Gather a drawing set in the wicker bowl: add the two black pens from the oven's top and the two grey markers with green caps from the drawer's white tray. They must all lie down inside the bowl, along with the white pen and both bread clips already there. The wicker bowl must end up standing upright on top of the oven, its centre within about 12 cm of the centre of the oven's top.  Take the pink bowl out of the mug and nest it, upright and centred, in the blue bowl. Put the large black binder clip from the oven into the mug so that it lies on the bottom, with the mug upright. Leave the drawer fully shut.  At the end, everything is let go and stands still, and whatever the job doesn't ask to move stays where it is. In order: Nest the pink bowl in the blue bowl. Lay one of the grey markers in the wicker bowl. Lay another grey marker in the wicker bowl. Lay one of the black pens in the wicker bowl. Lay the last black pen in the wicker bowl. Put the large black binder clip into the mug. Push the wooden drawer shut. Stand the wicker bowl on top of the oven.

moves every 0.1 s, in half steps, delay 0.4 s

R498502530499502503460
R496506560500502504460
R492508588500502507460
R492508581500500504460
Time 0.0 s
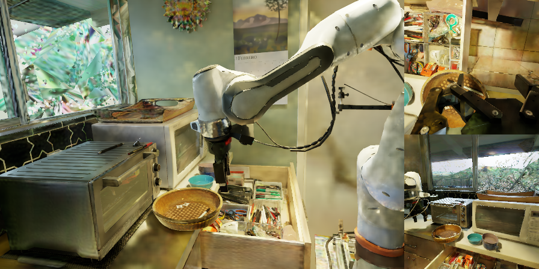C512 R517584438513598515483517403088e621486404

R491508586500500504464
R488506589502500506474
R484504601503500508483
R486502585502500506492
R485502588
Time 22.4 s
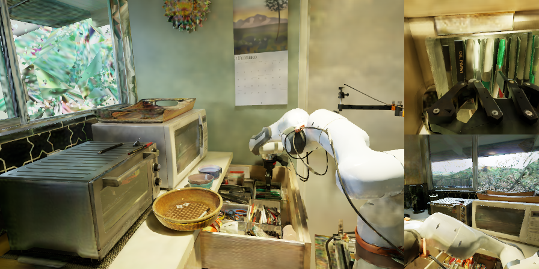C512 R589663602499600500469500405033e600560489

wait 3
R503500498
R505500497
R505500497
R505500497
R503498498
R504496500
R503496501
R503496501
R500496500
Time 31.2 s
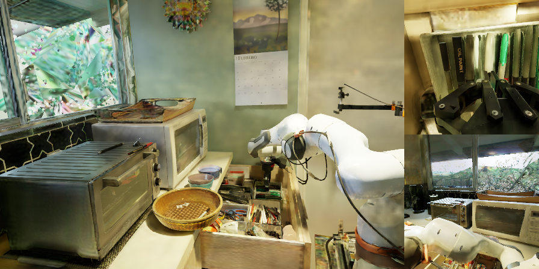C512 R587666603500600500466500406010e600566489

R499494506
R499494506
R499494506
R498496504
R499498503
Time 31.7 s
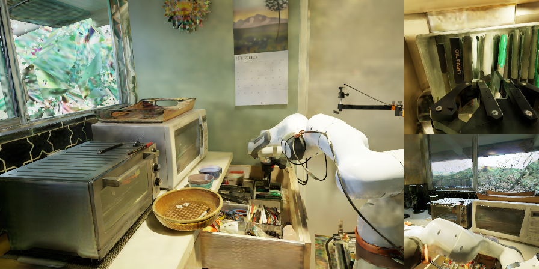C512 R587667602500600499466499406023e600566489

hold
hold
R499504503
R498508501
R498506501
R500506500
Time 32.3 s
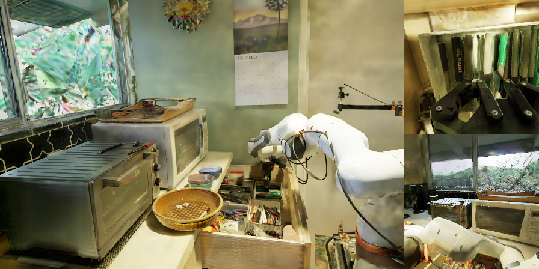C512 R587666603499600500466499406023e600565489

R501504502
hold
hold
hold
hold
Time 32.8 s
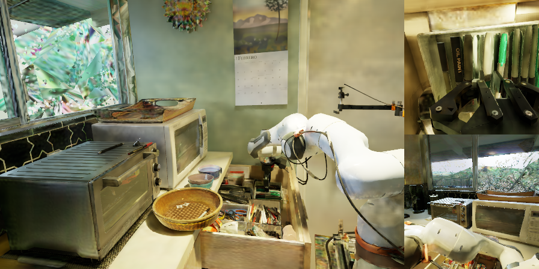C512 R587667603499600500466500406023e600565489

hold
R501502502500500500477
R501502502500500500477
R501502502500500500481
R501502502499500498487
R501502502499500498488
R501502502499500498488
hold
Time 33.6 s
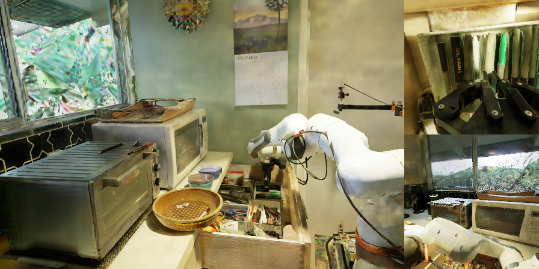C512 R587667603499600500466500406013e600565489

R502504499
R502506499
R502506499
R502506499
R502506499
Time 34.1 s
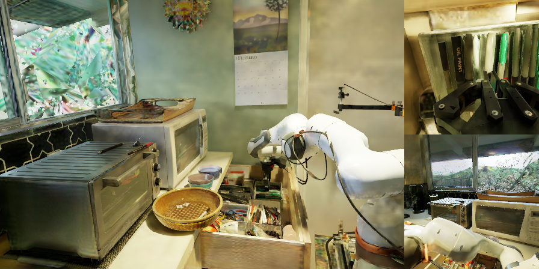C512 R587666603499600500467500406011e600566489

R502506499
R502506499
R502506499
R502506499
R502506499
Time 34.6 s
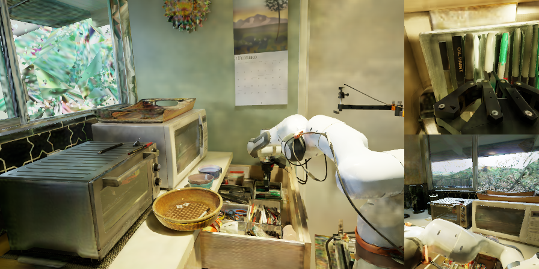C512 R587666603500600499467499406011e600567489

R502506499
R502506499500502500514
R502506499500502500511e499492498
R502506499500502500511
hold
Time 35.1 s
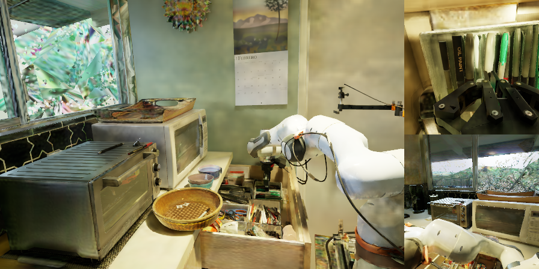C512 R587666603500600499467499406011e600567489

R499490506
R500486507
R499488506
R499490503
R500494500
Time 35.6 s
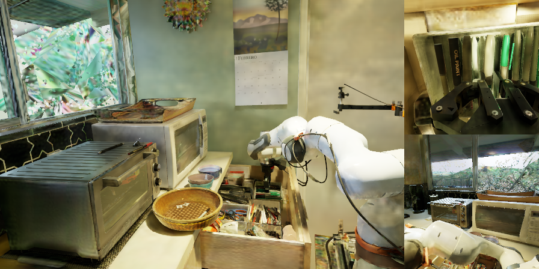C512 R587669602500600498467499406021e600568489

R499494498
R501496497
R500500496
R500506496
R501506494
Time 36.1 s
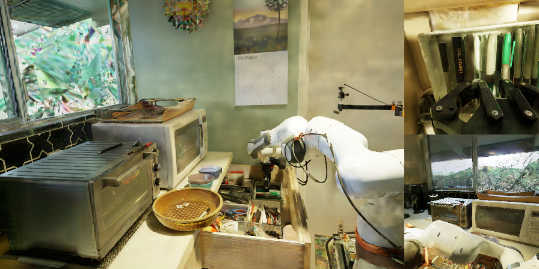C512 R587667603500600500466500406021e600568489

R500506496
R501504497
R501504497
R501504497
hold
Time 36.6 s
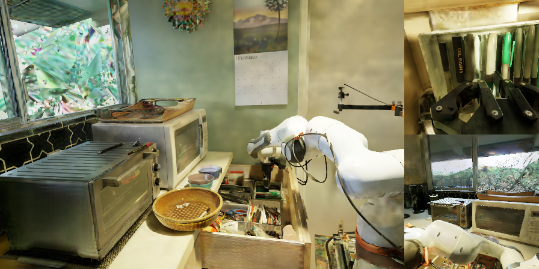C512 R587668603500600500466500406021e600568489

hold
hold
hold
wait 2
R500498500500500500479
R500498500500500500479
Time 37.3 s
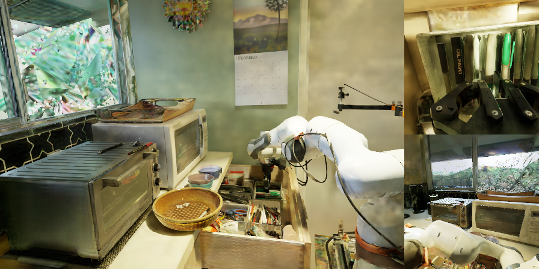C512 R587668603500600499466499406021e600568489

R500500500500500500482
R500500500500500500485
R500500500500500500485
R500500500500500500485
hold
hold
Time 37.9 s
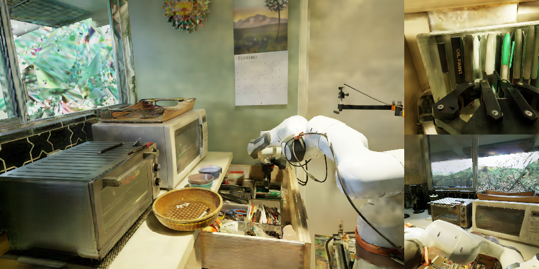C512 R587668603500600499466499406015e600566489

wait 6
R500482500
R500464500
R500426500503492501490
R499392498504484502490
R494364487506474501490
R489346476507466503490
R467356445507460503490
R448372415505458504490
R439410397503462501490
R440440391503468501490
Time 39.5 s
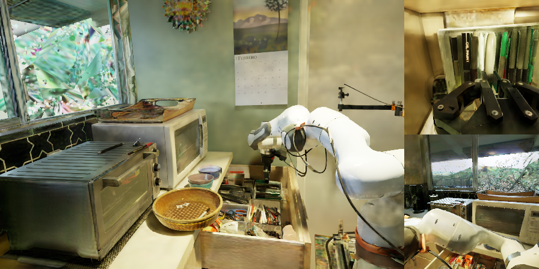C512 R586649606499600504474504404015e599552486

R446460394503472501490
R469476418502480499490
R473478425503482501490
R471476428503480501490
R462472427506478501490
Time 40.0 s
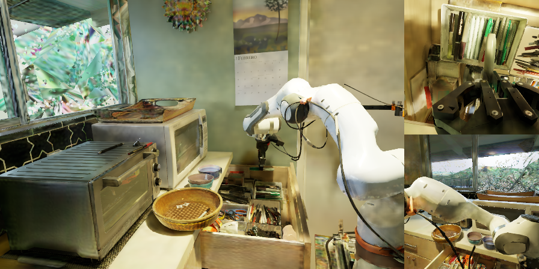C512 R574631593495600508494508400015e595528477

R471476440504482500490
R468472440506482501490
R467472438506482501490
R462470434506480501490
R471474447506484501490
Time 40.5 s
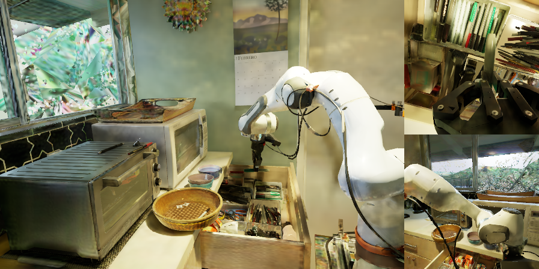C512 R565627580494599509505509401015e594516468

R470472446506482501490
R467470445506482501490
R461468439507480500490
R470472453506484501490
R468472450507484503490
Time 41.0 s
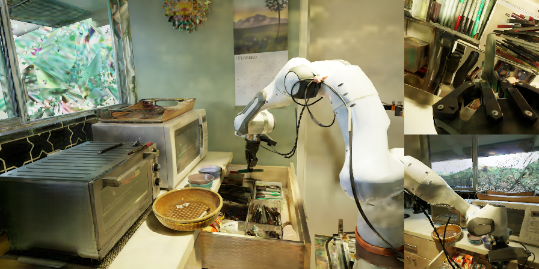C512 R555623568492599510514511402015e593508459

R467470448507482503490
R462470444508480502490
R471474455506484501490
R468472454506484501490
R465470453506484501490
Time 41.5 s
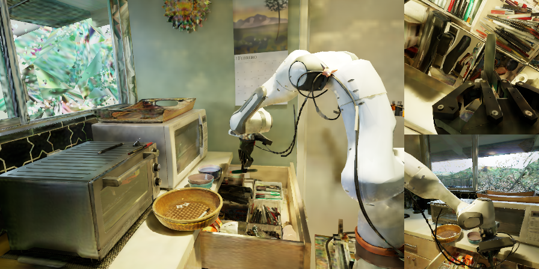C512 R546619557490599512525514404015e593502451

R459468448507482503490
R469472458507484503490
R467472457507484503490
R465470456507484503490
R459468450508482502490
